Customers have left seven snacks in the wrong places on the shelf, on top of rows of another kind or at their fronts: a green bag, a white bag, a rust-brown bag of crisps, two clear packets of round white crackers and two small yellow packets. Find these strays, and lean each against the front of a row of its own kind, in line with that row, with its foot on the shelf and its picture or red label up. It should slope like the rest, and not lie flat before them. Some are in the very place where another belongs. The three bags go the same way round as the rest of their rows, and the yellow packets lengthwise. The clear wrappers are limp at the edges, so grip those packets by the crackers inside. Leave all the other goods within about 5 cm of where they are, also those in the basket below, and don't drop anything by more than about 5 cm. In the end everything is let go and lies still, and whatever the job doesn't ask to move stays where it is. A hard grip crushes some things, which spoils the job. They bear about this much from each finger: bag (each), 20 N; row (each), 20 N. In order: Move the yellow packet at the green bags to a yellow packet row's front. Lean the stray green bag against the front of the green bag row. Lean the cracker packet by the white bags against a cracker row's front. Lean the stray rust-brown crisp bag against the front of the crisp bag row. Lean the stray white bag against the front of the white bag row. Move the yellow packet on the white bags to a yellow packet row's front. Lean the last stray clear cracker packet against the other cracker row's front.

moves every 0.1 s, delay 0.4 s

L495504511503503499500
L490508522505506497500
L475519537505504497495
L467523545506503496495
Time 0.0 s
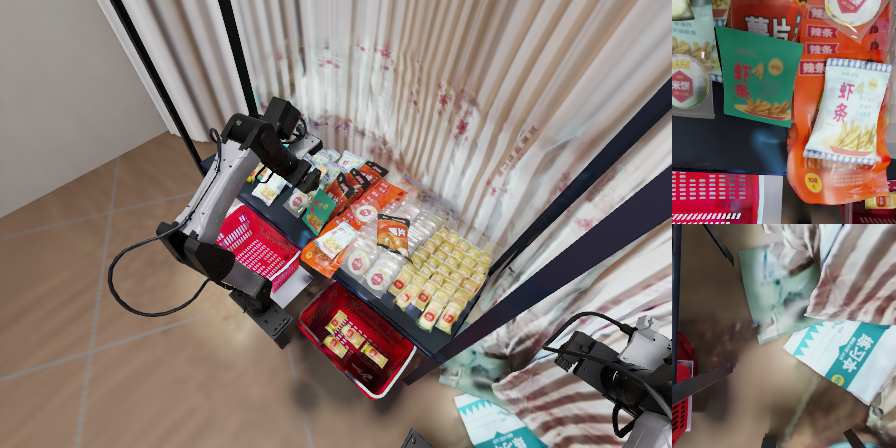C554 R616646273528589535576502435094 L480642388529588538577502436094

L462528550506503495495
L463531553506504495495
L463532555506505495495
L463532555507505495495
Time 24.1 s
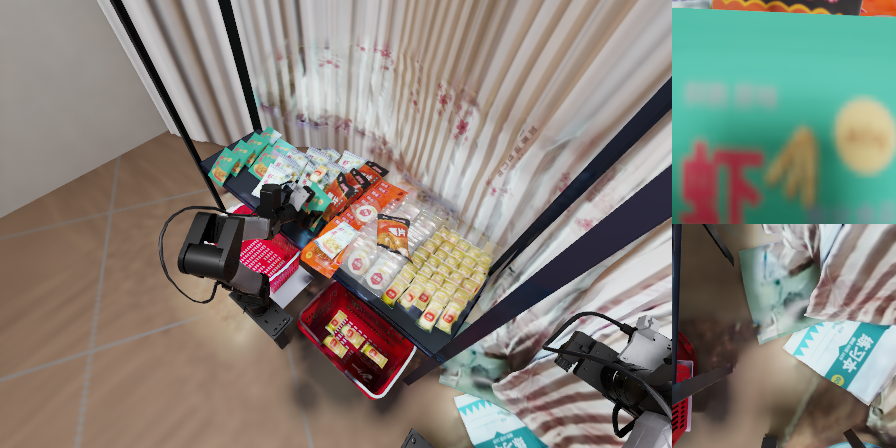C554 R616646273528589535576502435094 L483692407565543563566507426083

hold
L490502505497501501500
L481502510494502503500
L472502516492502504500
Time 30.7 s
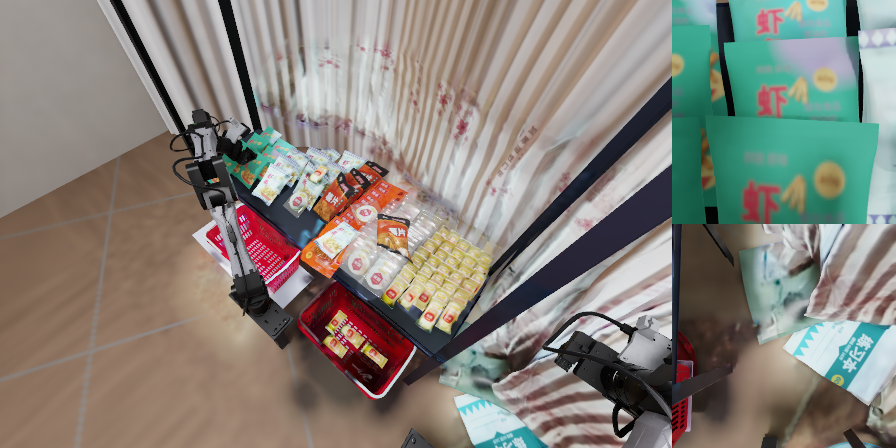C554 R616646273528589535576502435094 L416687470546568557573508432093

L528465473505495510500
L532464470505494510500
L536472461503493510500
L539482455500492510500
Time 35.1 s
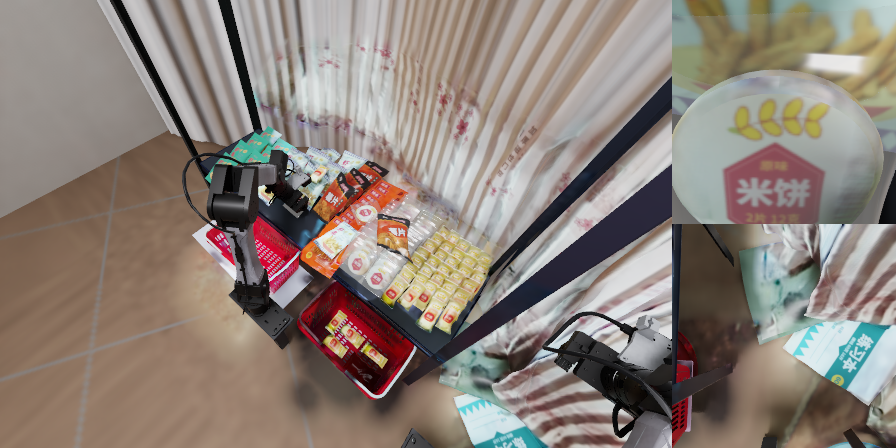C554 R616646273528589535576502435094 L464712426526591532573503432093

L502507504499502501495
L502507504499502501495
L501506504499502501495
L500504503499501501495
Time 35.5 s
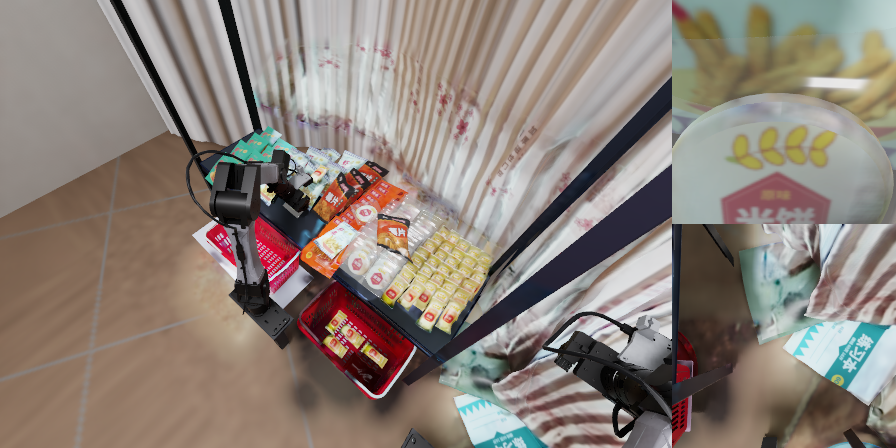C554 R616646273528589535576502435094 L465713427526591531573503431090

L500501501500501500495
L499501499500500500495
L499501499499500500495
L499501499499500500495
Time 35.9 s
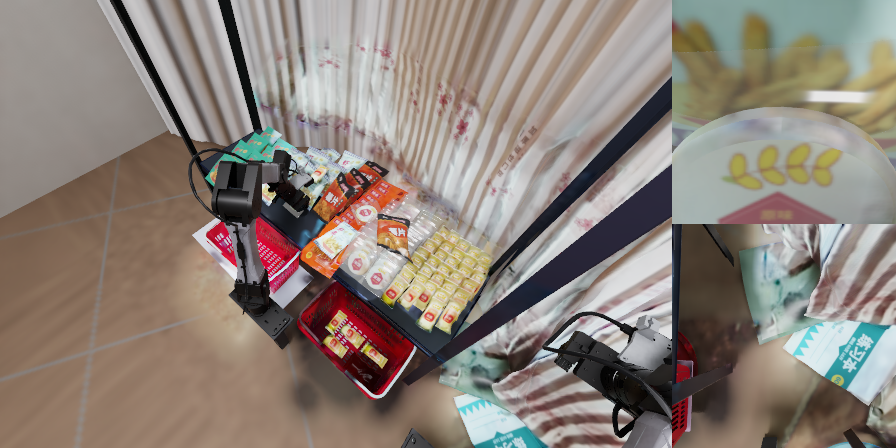C554 R616646273528589535576502435094 L466715428526592530572503430084

L499501499499500500495
L499501499499500500495
L500501499499500500495
hold
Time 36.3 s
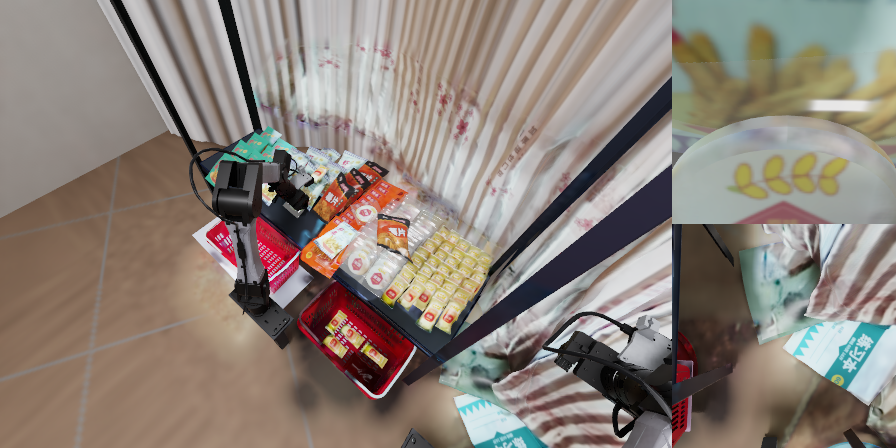C554 R616646273528589535576502435094 L466715429526592530571503430077

hold
hold
hold
L496486495503499499500
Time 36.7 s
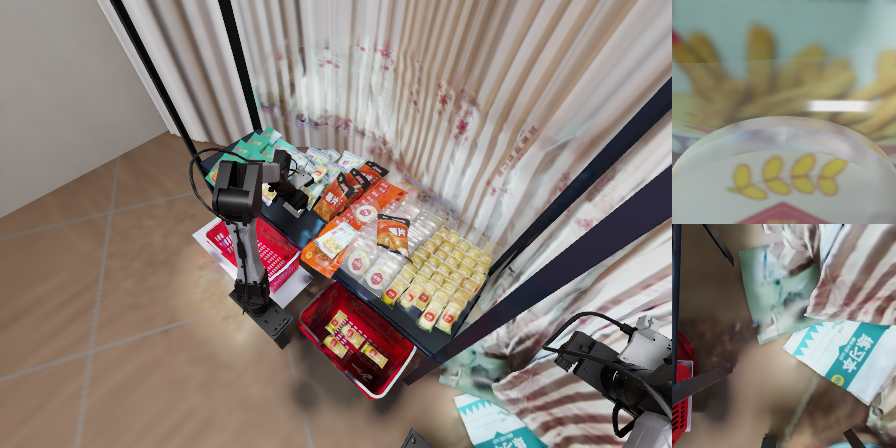C554 R616646273528589535576502435094 L466715429526592530571503430073

L492471492507498499500
L489458489511497499500
L489446488514497498500
L490458493511497499500
L493477494506498499500
L496495493
L496500492
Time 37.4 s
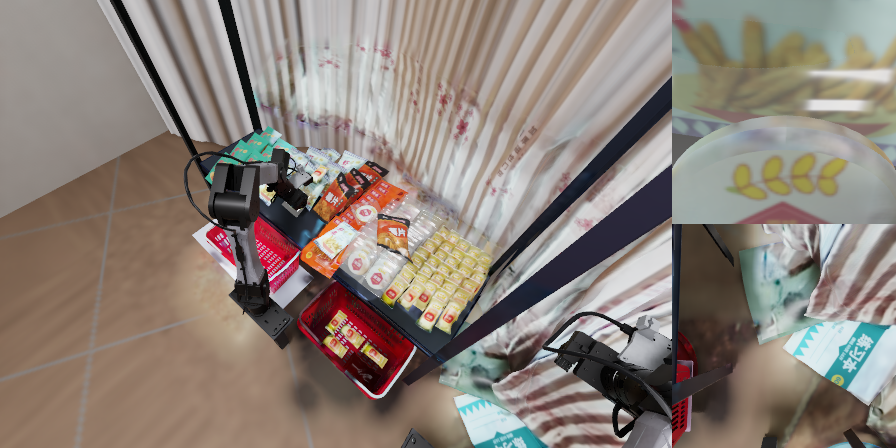C554 R616646273528589535576502435094 L465709427526590535571506430073

L496500493
L496499493
L497496496
L499493499
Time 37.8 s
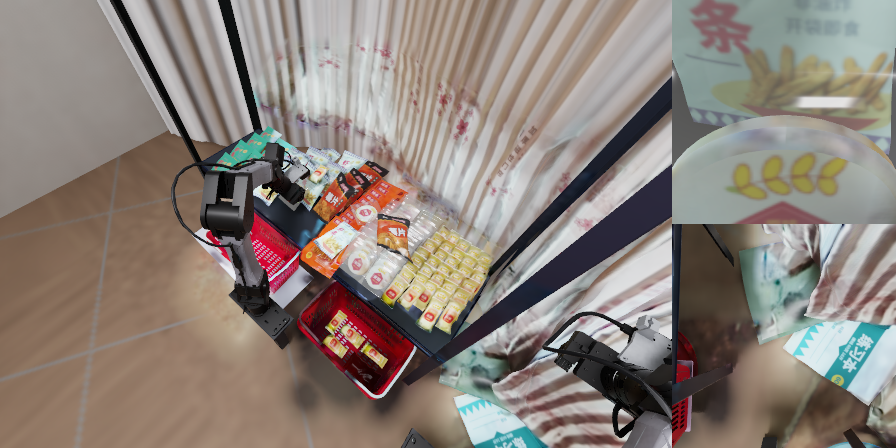C554 R616646273528589535576502435094 L464701427526587542572511432073

L500493501
L501496501
hold
hold
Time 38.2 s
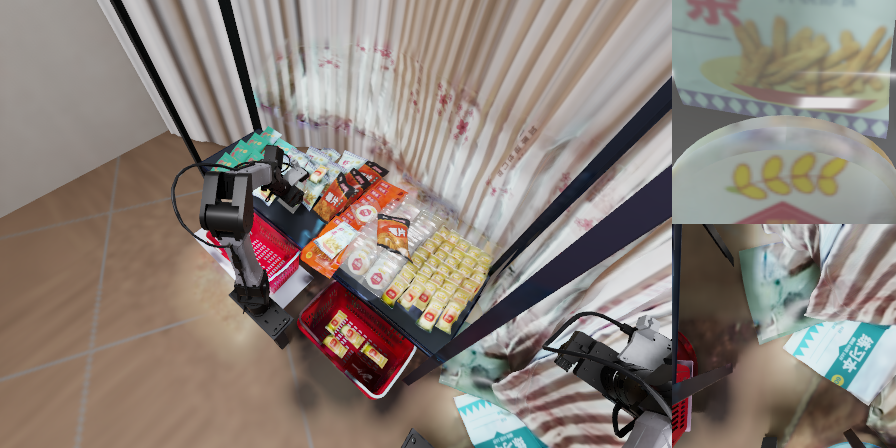C554 R616646273528589535576502435094 L463702425526588540573510432073

hold
L508495489499498498500
L515488477498496496500
L528478463499496493500
L539471454500496492500
L546477445499496491500
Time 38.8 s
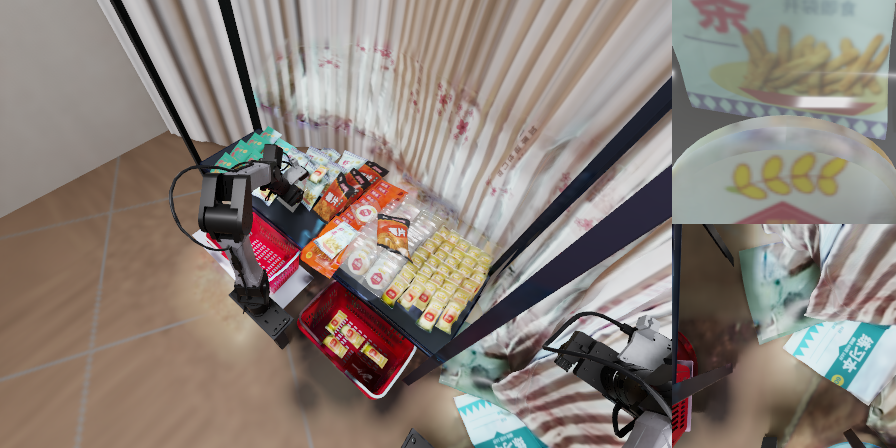C554 R616646273528589535576502435094 L463701425526587542573511432073

L546486441497494491500
L543496439496492491500
L542500440496491491500
L540500444498490491500
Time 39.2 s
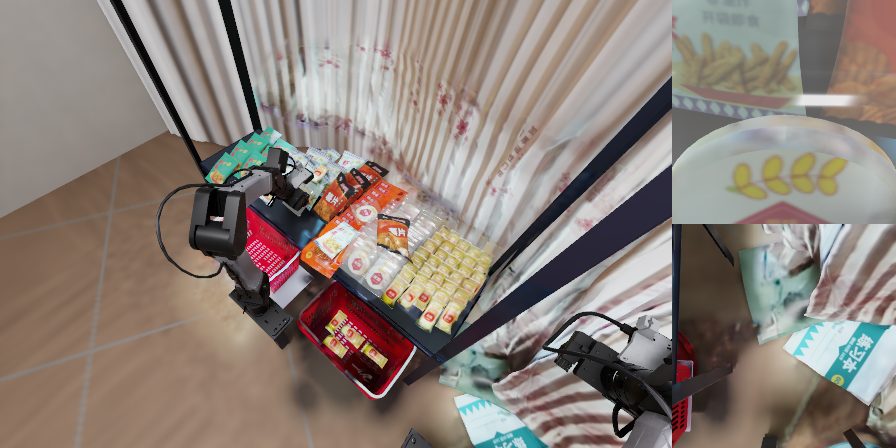C554 R616646273528589535576502435094 L472693414531584544573508432073

L539498450499490491500
L539496456501489490500
L540495460502488489500
L542494461503488488500
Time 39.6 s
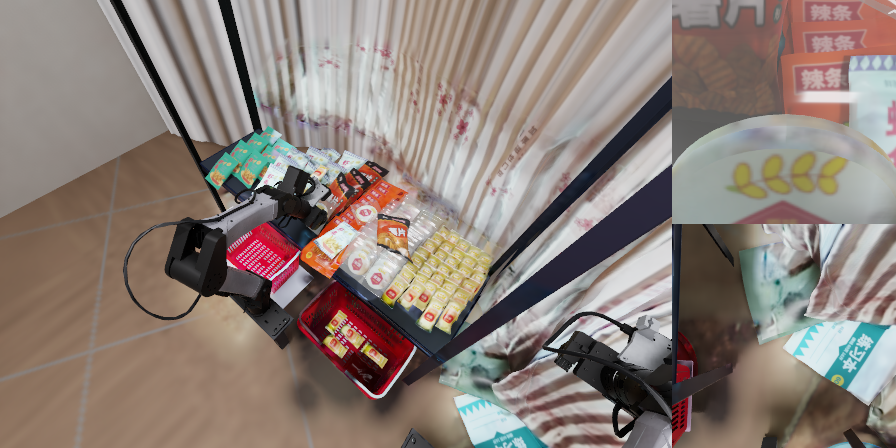C554 R616646273528589535576502435094 L489690391541581542571500430073

L544492462503487486500
L547493460503488485500
L550496457502489484500
L547509458501491488500
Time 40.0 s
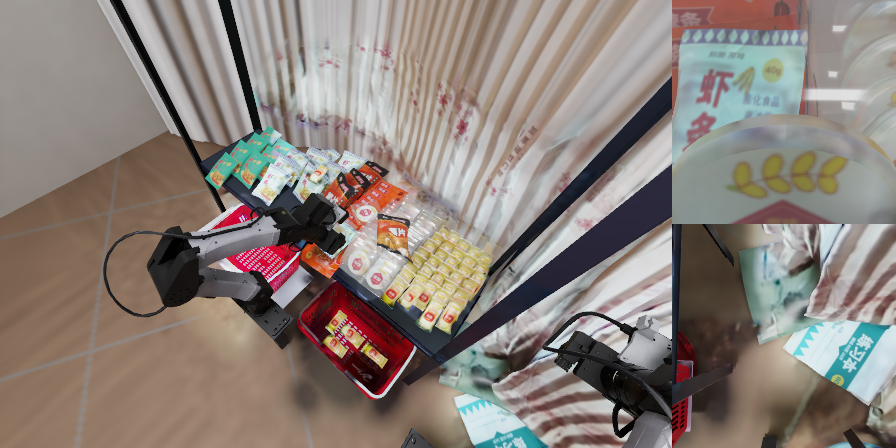C554 R616646273528589535576502435094 L503691370548579539569493428073

L542516460501492491500
L533520477502491495500
L527521492503490498500
L522517507504489500500
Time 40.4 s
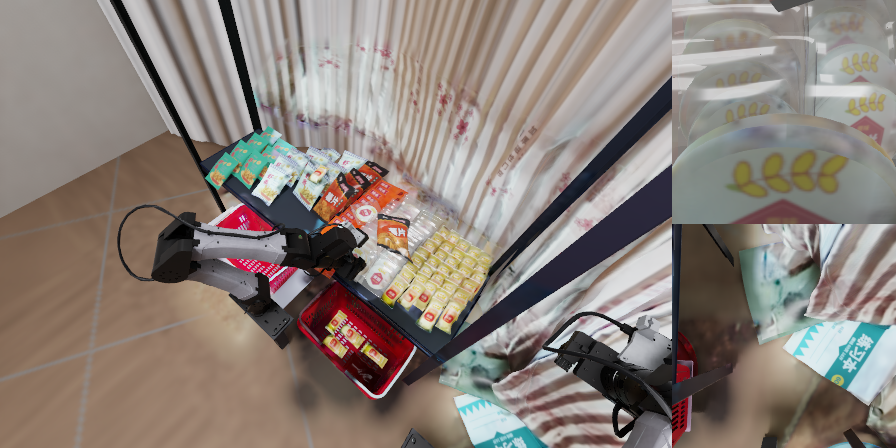C554 R616646273528589535576502435094 L518692351556574537566487426073

L521513513504490501500
L519501512504492498500
L517493509504493495500
L513490509504494495500
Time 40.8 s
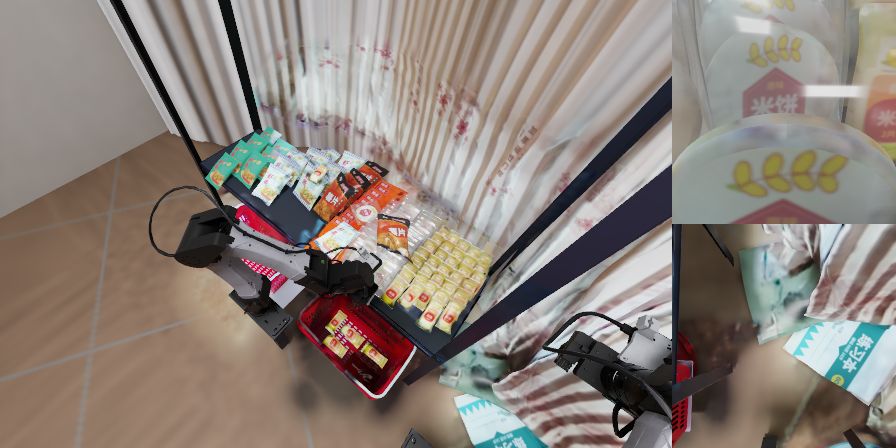C554 R616646273528589535576502435094 L525703340553577537567489426073

L512491508503494495500
L512491508503495495500
L511492508503495496500
L509493507503496496500
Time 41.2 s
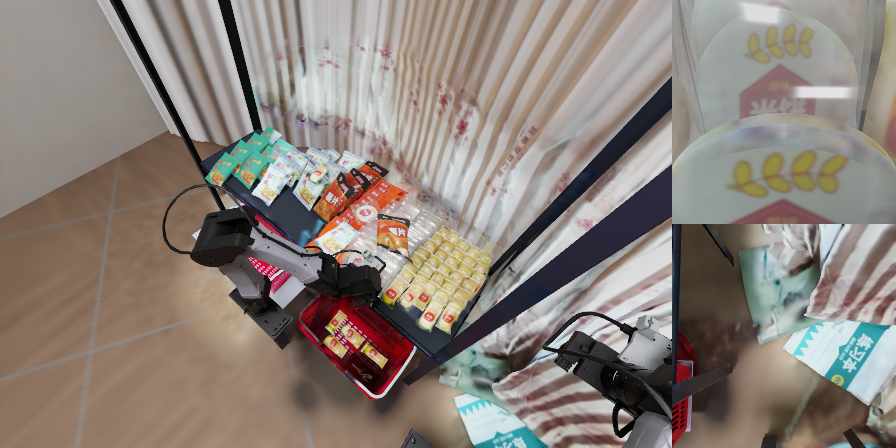C554 R616646273528589535576502435094 L527707341549578539569492428073

L505496505502497498500
L502499503
hold
hold
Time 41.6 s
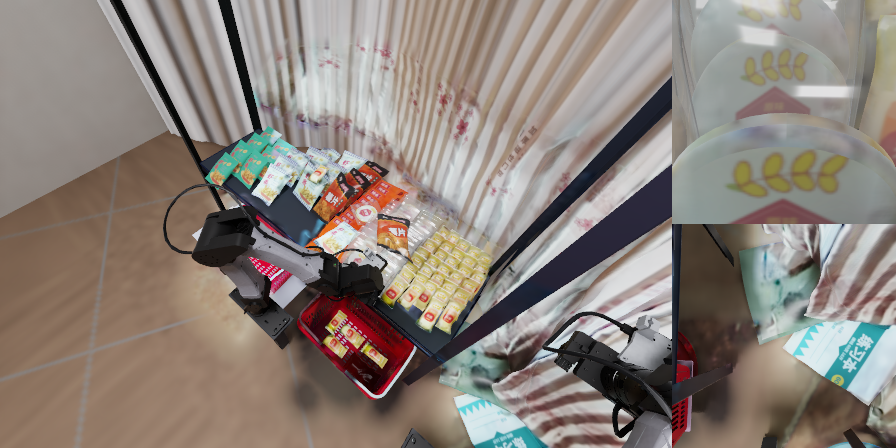C554 R616646273528589535576502435094 L529705342550576541571491430073

hold
hold
L501509501501499504500
L503518504501498507500
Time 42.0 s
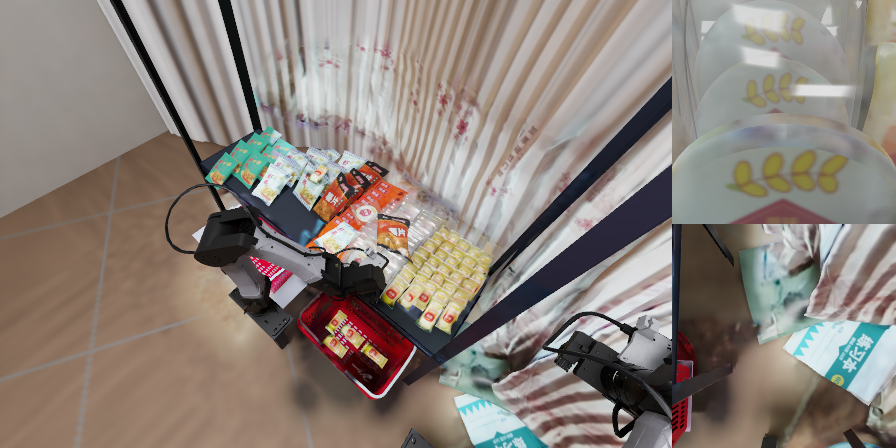C554 R616646273528589535576502435094 L530704343550575544572491432072

L503521505501498508500
L500519505501498507500
L500513505501499505500
L501510504501499504500
L501507503500499503500
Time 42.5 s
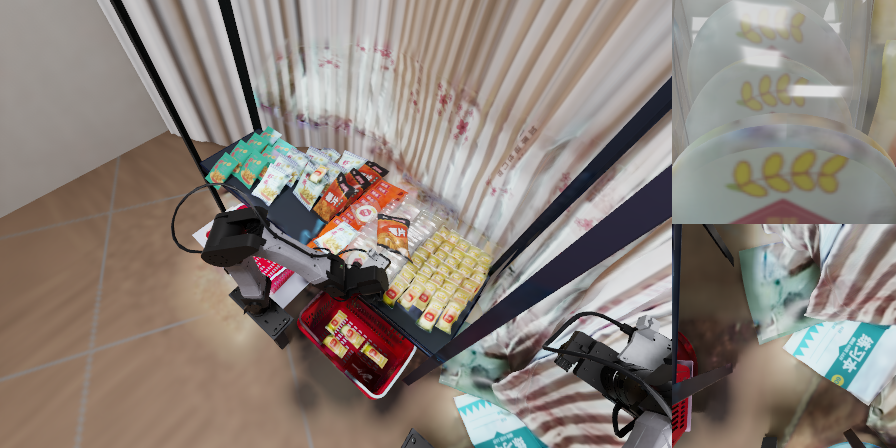C554 R616646273528589535576502435094 L532707344547576545573495432072

L500504501
L499502500
L498502500
L497502500500500502509
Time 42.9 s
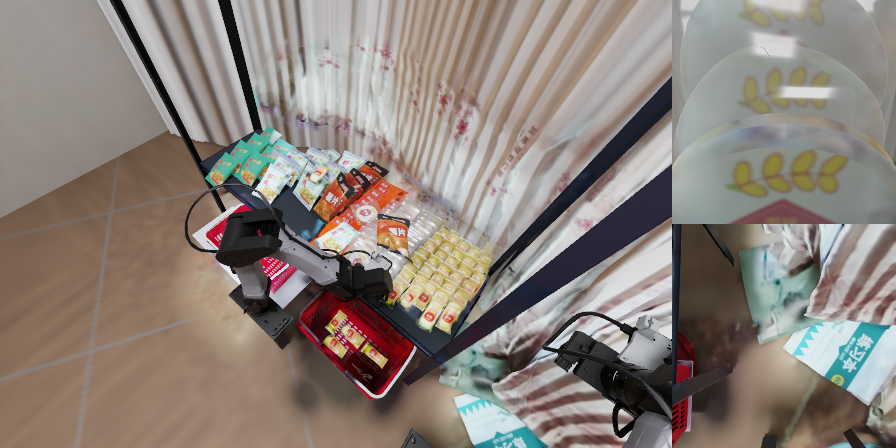C554 R616646273528589535576502435094 L532712345542578546575499434072

L497502500500500502509
L497502500500500502506
L497503500
L496503500
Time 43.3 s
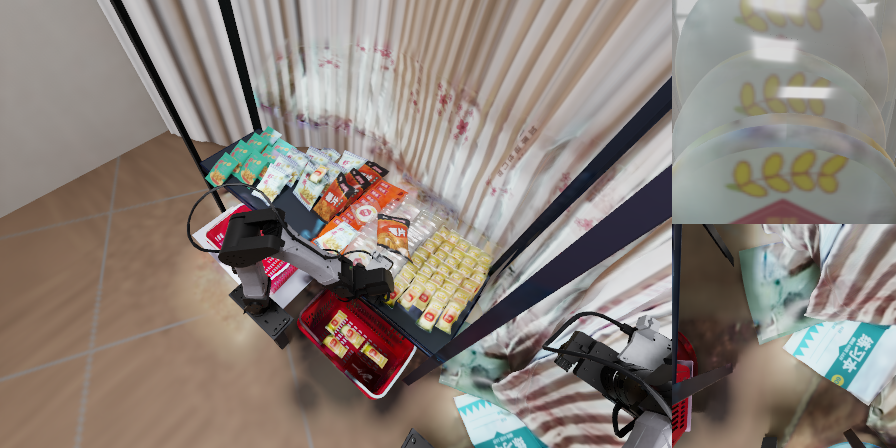C554 R616646273528589535576502435094 L533712346542579546575499434074

L496502500
L494487495500502496500
L491472491500503491500
L488459487500505486500
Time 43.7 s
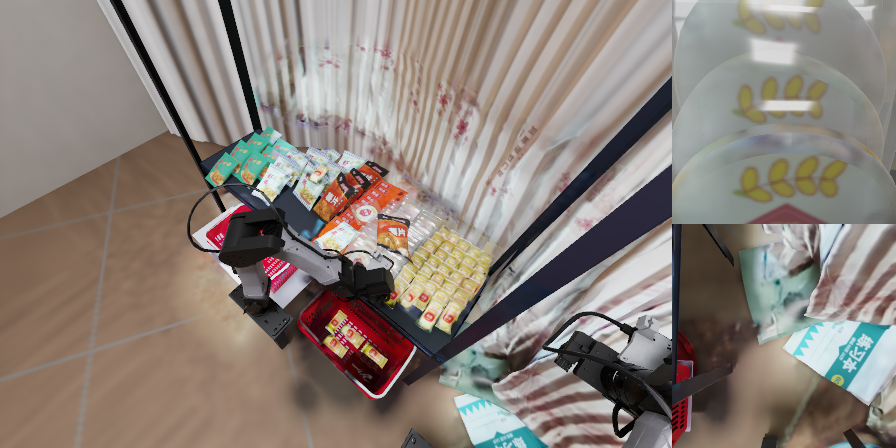C554 R616646273528589535576502435094 L533712346541579546575499434081

L487453485499505483500
L490469487500505489500
L492489492500503495500
L492503495
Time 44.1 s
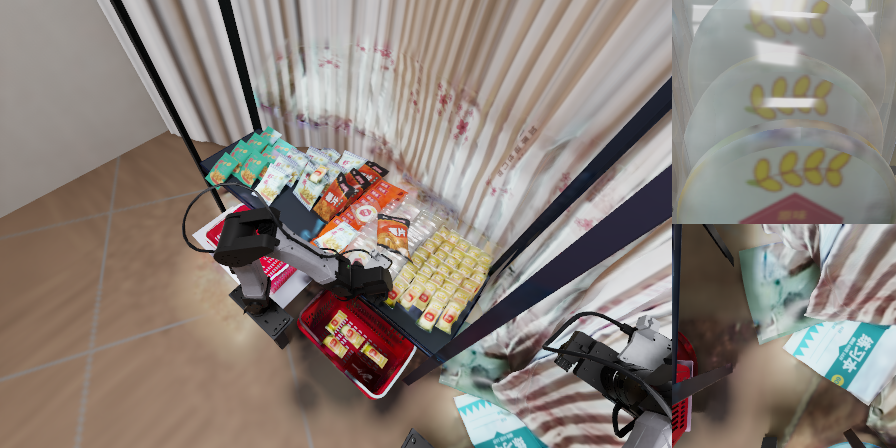C554 R616646273528589535576502435094 L532708345545577546575496434081

L492506496
L494504496
L494503496
L496501496
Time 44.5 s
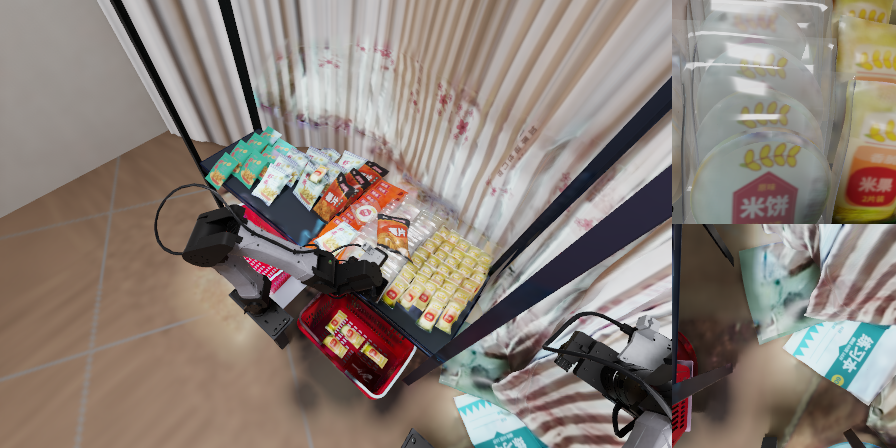C554 R616646273528589535576502435094 L531697343556570544572486432081

L499497497
L501495499
L501497500
hold
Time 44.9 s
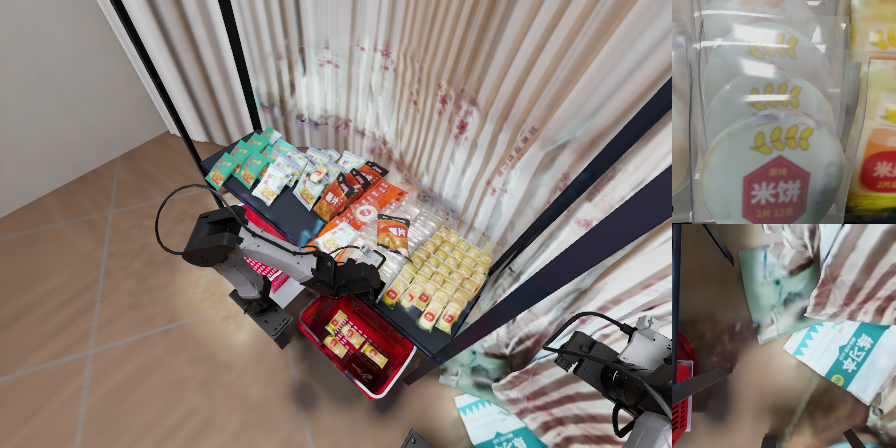C554 R616646273528589535576502435094 L529699342555571544571488431081

hold
hold
hold
hold
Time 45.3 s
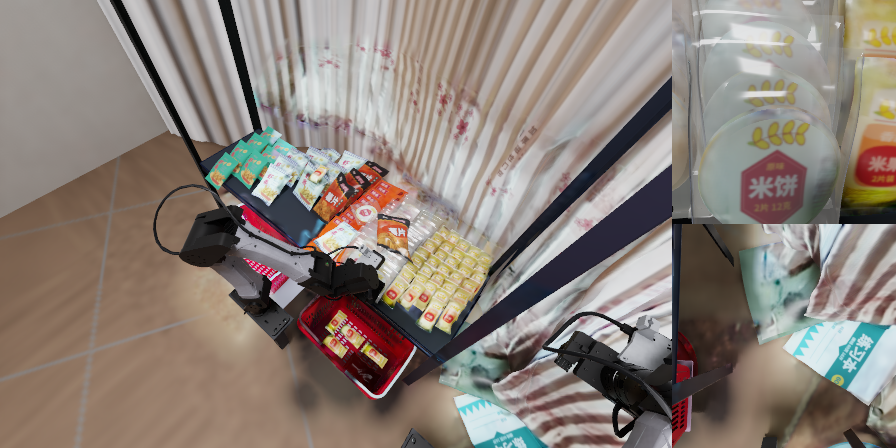C554 R616646273528589535576502435094 L529699342556571543571487431081

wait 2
L498494504502496506495
L495490507504492512495
L499481508505490514495
L501479508506489515495
L498483509506489517495
L496485510506489519495
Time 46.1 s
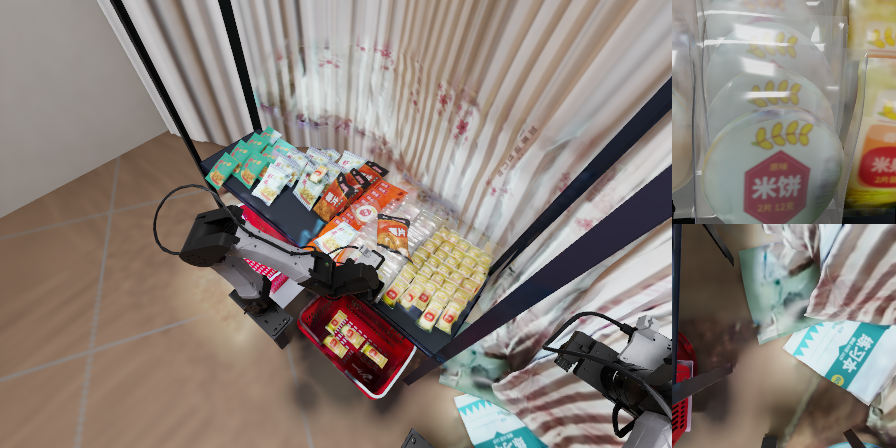C554 R616646273528589535576502435094 L529698342554571545572488432078

L498484512506489519495
L500483513506489519495
L503482515506488518495
L504482518507488518495
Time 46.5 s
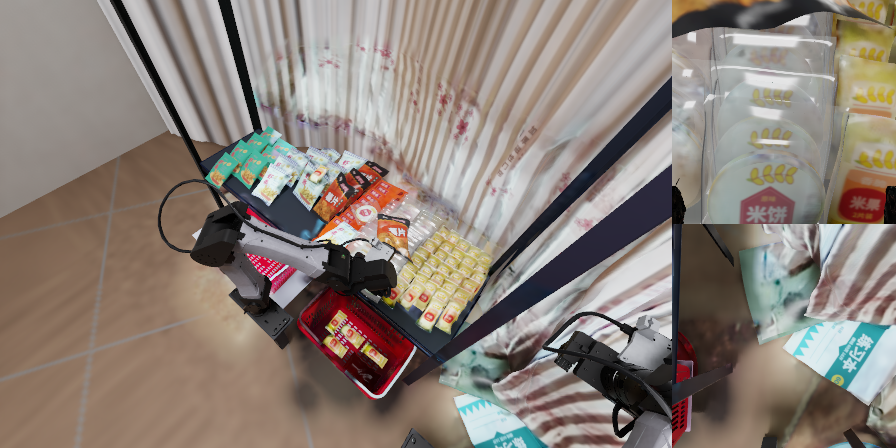C554 R616646273528589535576502435094 L533688344545572553579496438071

L507483521507487517495
L509483523507487517495
L512486524506488514495
L513488523505489512495
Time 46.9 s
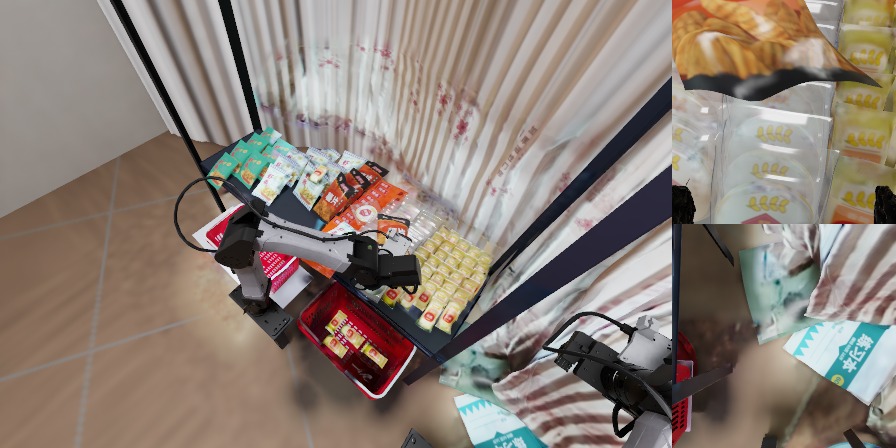C554 R616646273528589535576502435094 L540679346533574559584506446064

L502496516503493511495
L493503511502495511495
L485508508502497511495
L488508507502497509495
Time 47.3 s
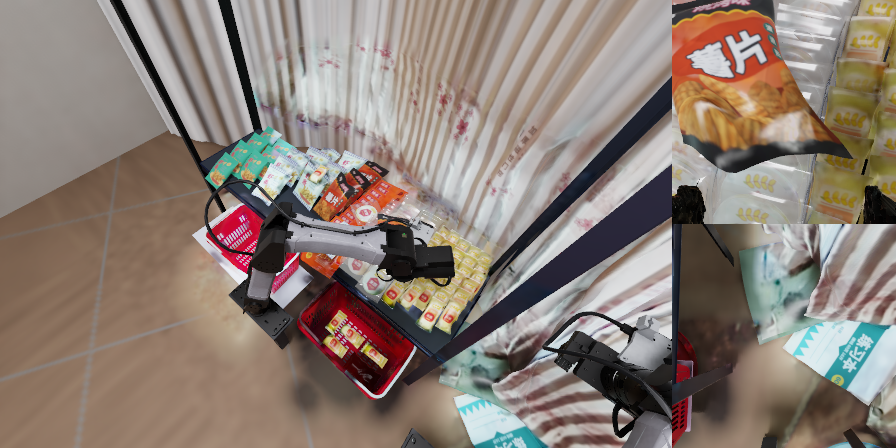C554 R616646273528589535576502435094 L550671351523572565589512455057

L491507506502497508495
L492507506502498507495
L494506506501498506495
L495505504501499505495
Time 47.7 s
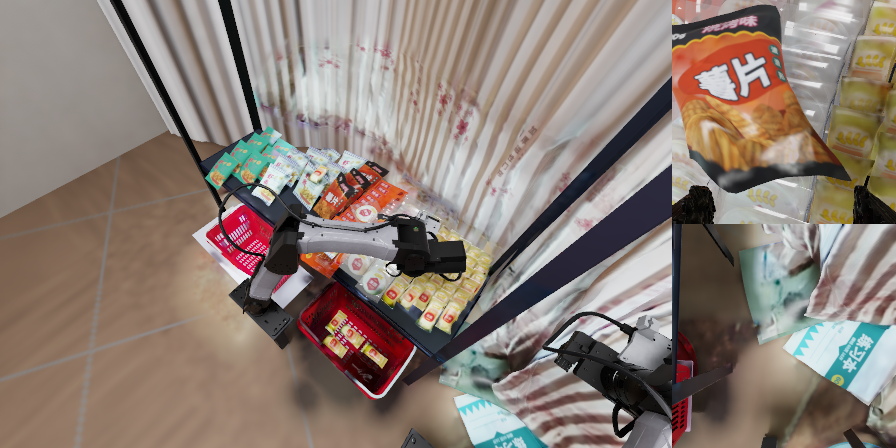C554 R616646273528589535576502435094 L551669353519572566590515458050

L497502502500499503495
L498500500500500501495
L500499500500500500495
L500499499500500500495
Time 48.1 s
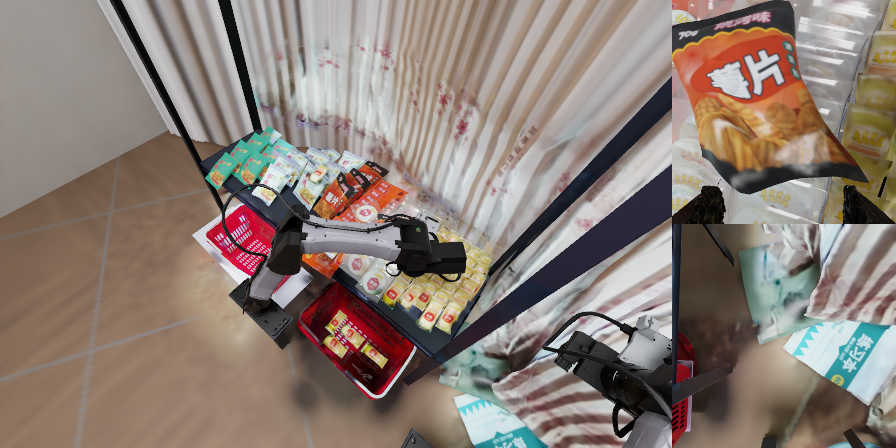C554 R616646273528589535576502435094 L550671354514572568590520460043

L500499499500500500495
L501500500500500500495
L501500499500500500495
L501500499500500500495
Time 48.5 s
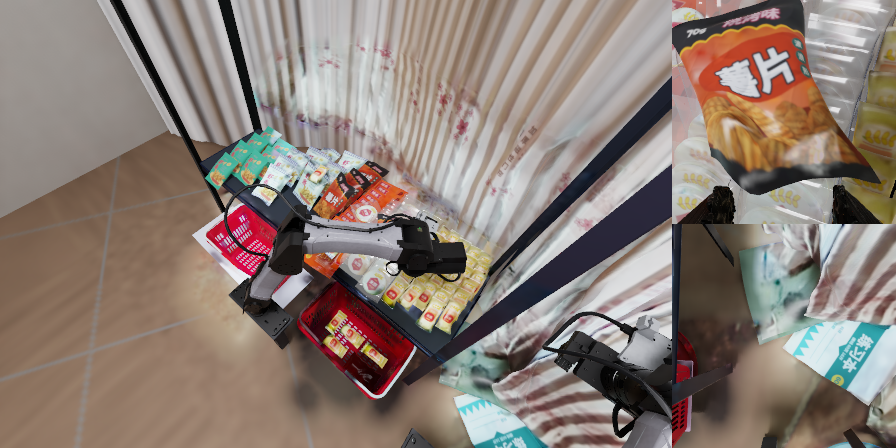C554 R616646273528589535576502435094 L549671354512572568589522461036

L501501500500500500495
L500501500500501500495
L500501500500501500495
L500501500500501500495
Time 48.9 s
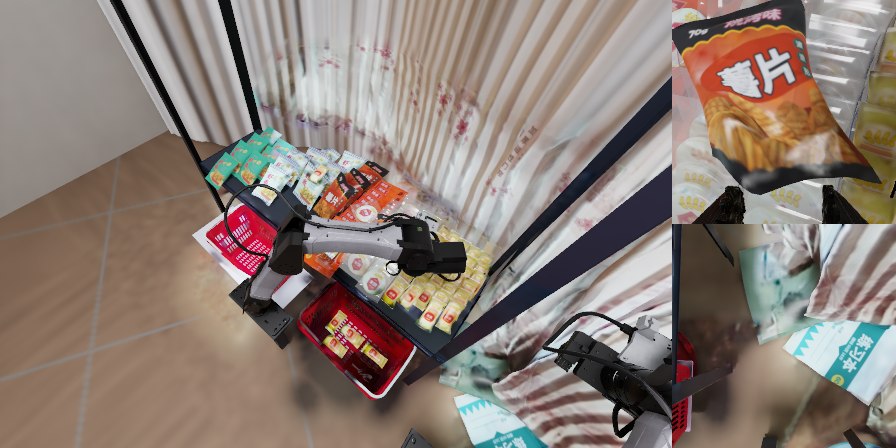C554 R616646273528589535576502435094 L549671354512572568589522461029

L500501499500501500495
L500501500500500500495
L500501500500500500495
L500501500500500500495
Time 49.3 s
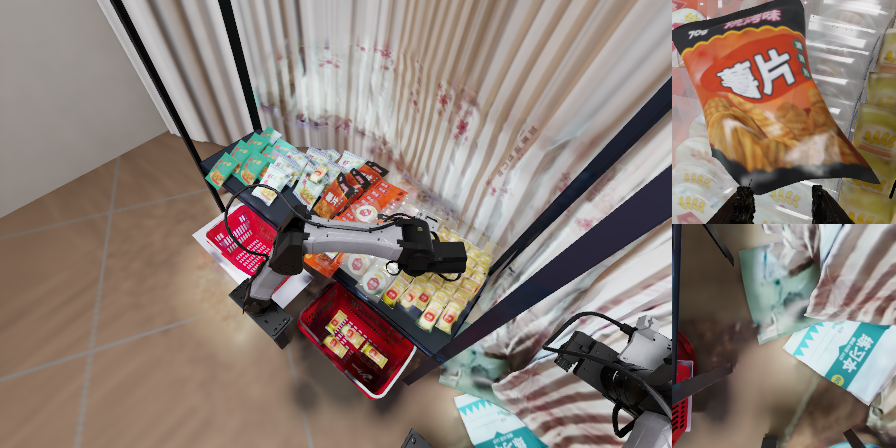C554 R616646273528589535576502435094 L549671354512572568589522461022

L500501500500500500495
L500501500500500500495
L500501500500500500495
L500500500500501500495
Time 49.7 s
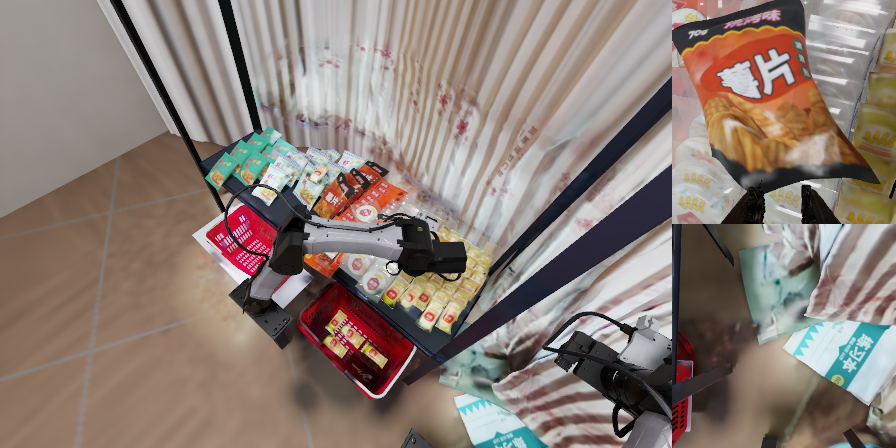C554 R616646273528589535576502435094 L549671354512572568589522461015

L500500500500500500495
hold
L501498500
L501498500
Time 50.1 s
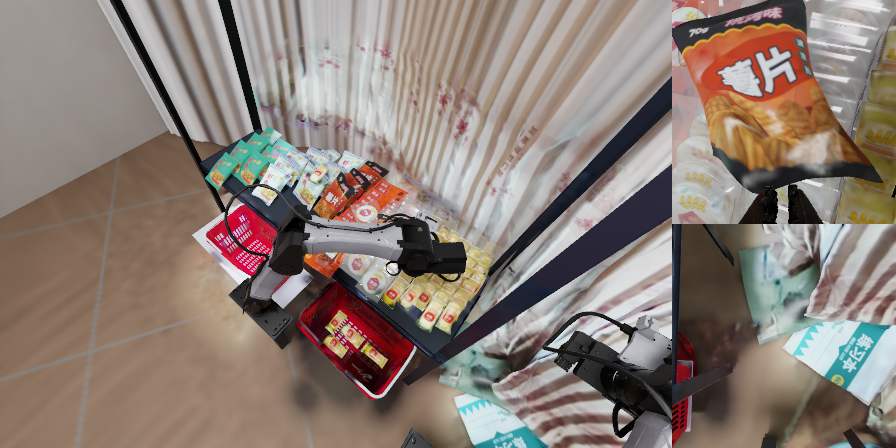C554 R616646273528589535576502435094 L549671354512572568589522461005

L514510499489508498500
L527521498479516498500
L533531503471520498500
L534534505467521497500
L534537506467521497500
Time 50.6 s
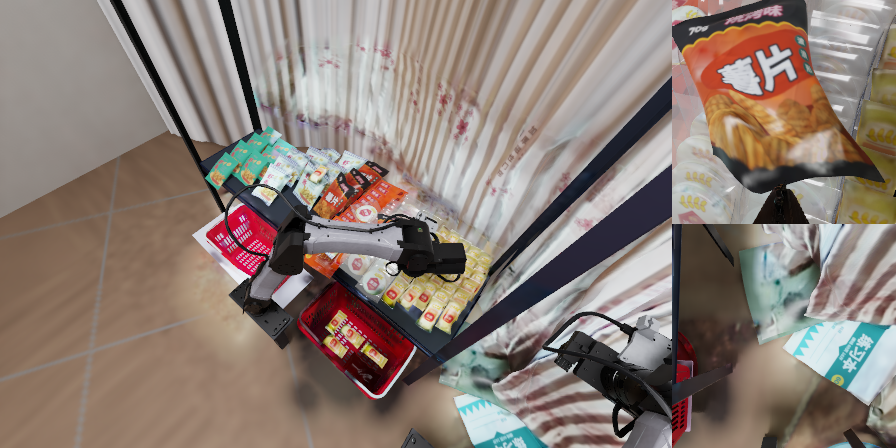C554 R616646273528589535576502435094 L549672354512573568589522460000

L534541505468520498500
L531541500471517499500
L528534496475514498500
L521525490479511498500
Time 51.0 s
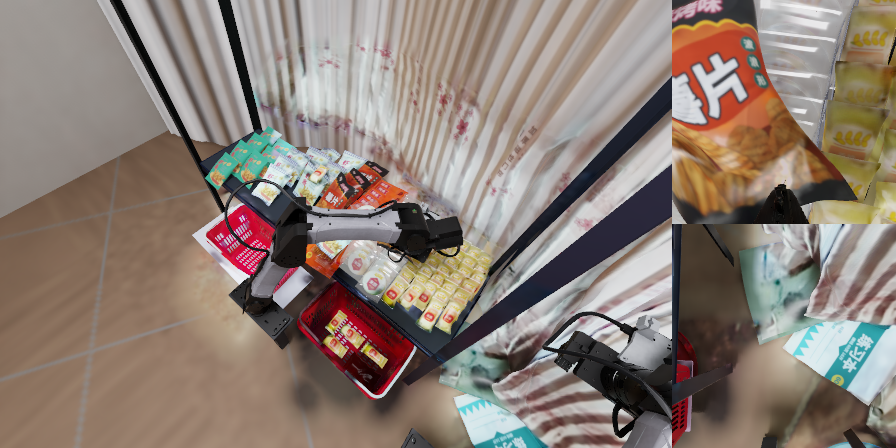C554 R616646273528589535576502435094 L555678360520585548584510447000

L517521489482509498500
L513521490485506499500
L509522492487504501500
L500516491490503501500
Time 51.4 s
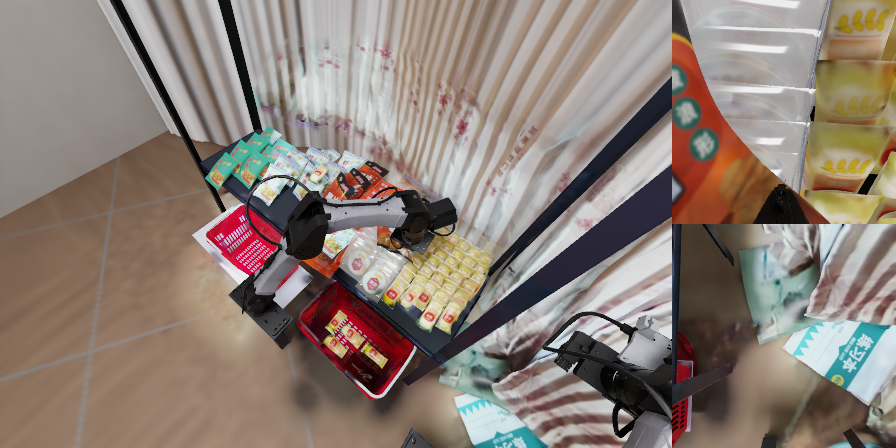C554 R616646273528589535576502435094 L560692366520595524579499438000

L491509490493502501500
L483505486495501502500
L479500484497501503500
L479490484499501502500
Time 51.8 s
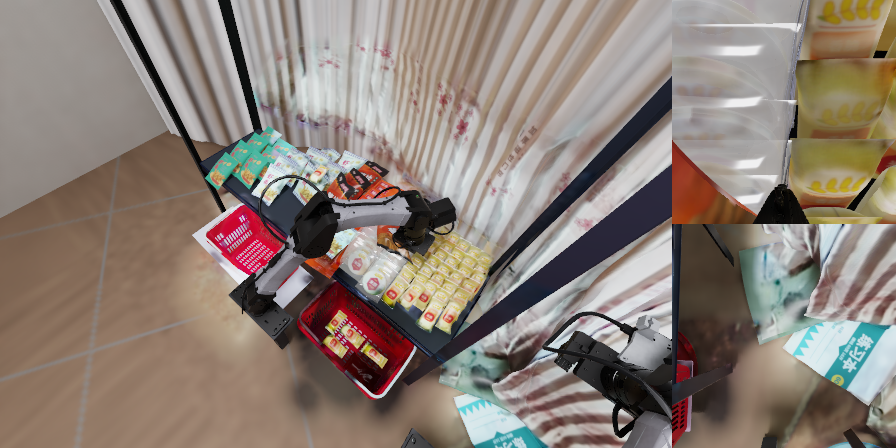C554 R616646273528589535576502435094 L562698365519597515577495436000

L477489485500500502500
L475489487501500503500
L475489488501499503500
L476488491502498503500
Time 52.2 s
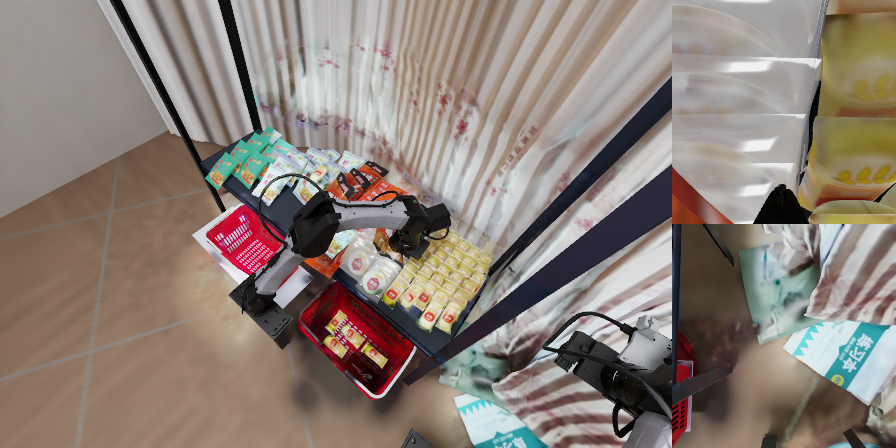C554 R616646273528589535576502435094 L557703363515598512577496436000

L474489493502498504500
L473488495502498504500
L471489497502497504500
L471489499501497504500
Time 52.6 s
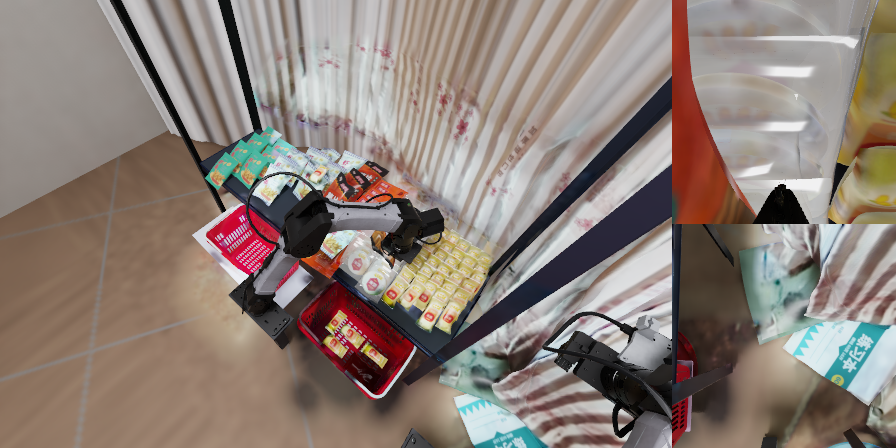C554 R616646273528589535576502435094 L550703361510598514576501435000

L472489500501497504500
L479483499504496504506
L485477497507495505506
L491463495517499505515
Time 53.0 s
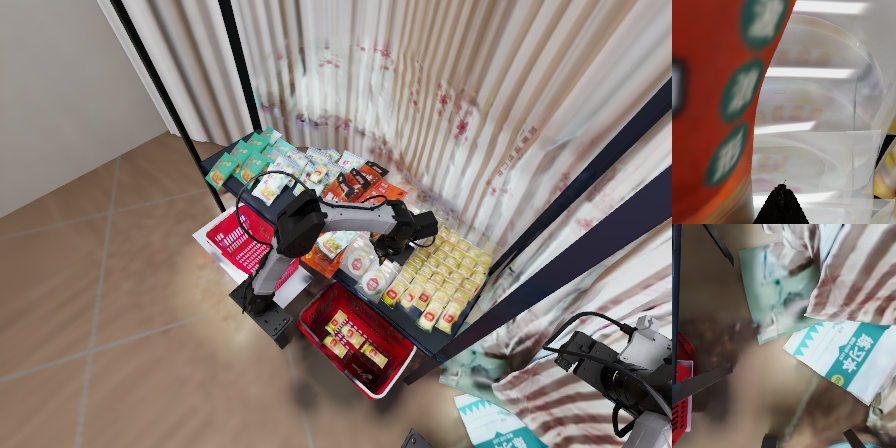C554 R616646273528589535576502435094 L544703361506598517576507436000

L497448494525503503514
L503443495531511506536
L504443500534516510530
L504450507534519515540
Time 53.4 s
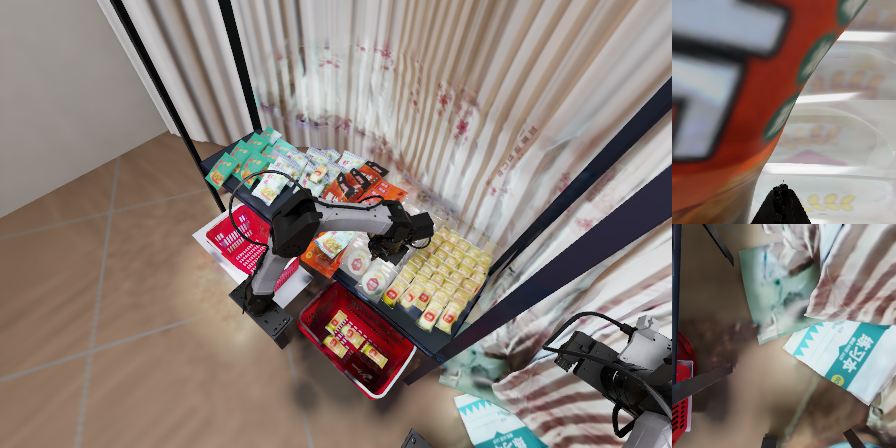C554 R616646273528589535576502435094 L539701361500597523577514438004

L502462510533521521530
L499480508527519524538
L497490505523517524523
L496493503515511517511
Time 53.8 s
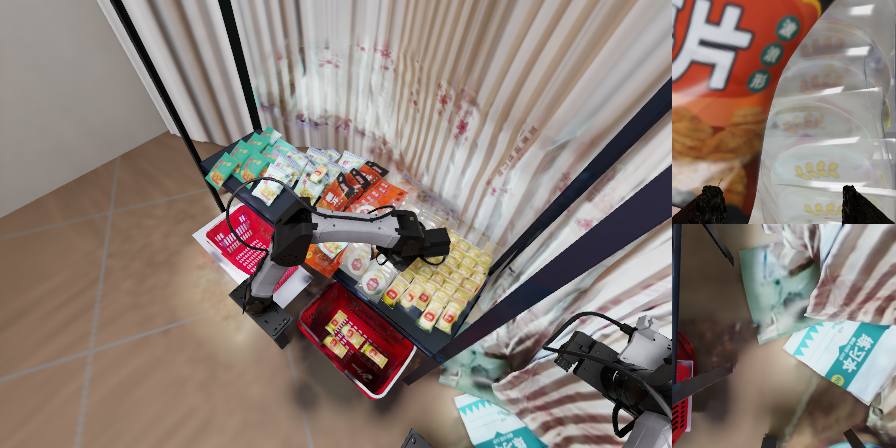C554 R616646273528589535576502435094 L543686358502587550568536436050

L497493502509507511500
L497495502504503507500
L497498500502502506500
L498499499501502505500
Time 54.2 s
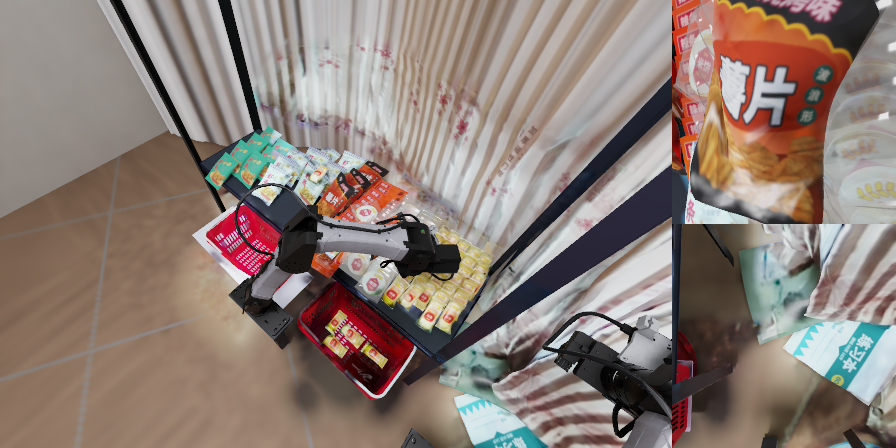C554 R616646273528589535576502435094 L545680360499571571548562438093

L498500499501501504500
L498501499501501503500
L499500498
hold
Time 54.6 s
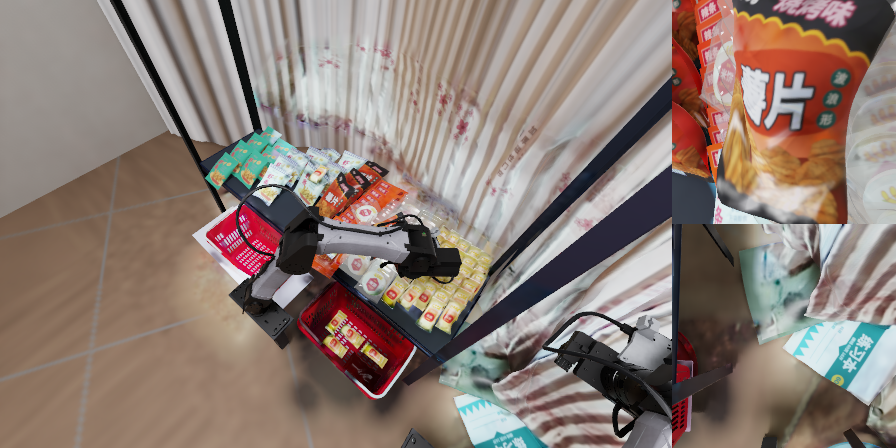C554 R616646273528589535576502435094 L544678360499567574543567440093

hold
hold
hold
hold
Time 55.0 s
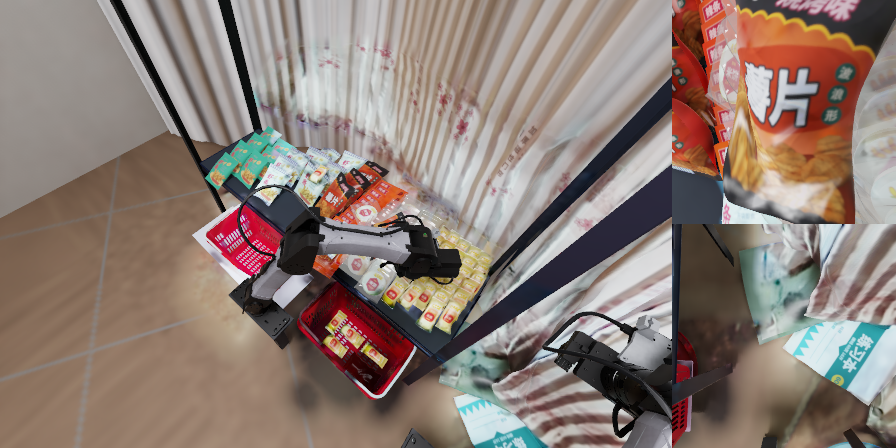C554 R616646273528589535576502435094 L544678360497566575540569440093

L506507506498504498500
L511513512497508496500
L506519518497509496500
L501515522496509494500
L499508525496505492500
